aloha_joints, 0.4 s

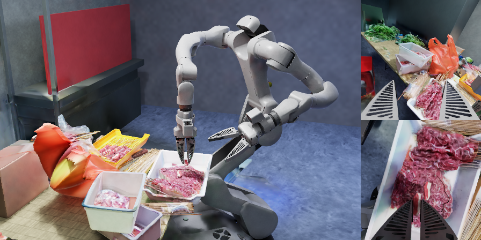R joints 23 21 -112 -56 100 -69 6, 396 185 93, 1 5 -100, 97 -23 0, 19. L joints 128 1 -55 -150 -57 39 -16, 354 434 248, 93 -1 -37, 11 -95 30, 116. Camera 970 1686 874, -32 -88 -34, -94 34 0
[2.233, 0.018, -0.955, -2.612, -0.988, 0.685, -0.273, 0.97, 0.400, 0.372, -1.954, -0.984, 1.741, -1.211, 0.096, 0.16]

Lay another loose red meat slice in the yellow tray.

[2.233, 0.018, -0.955, -2.612, -0.988, 0.685, -0.273, 0.97, 0.436, 0.213, -1.928, -1.075, 1.794, -1.203, 0.036, 0.15]
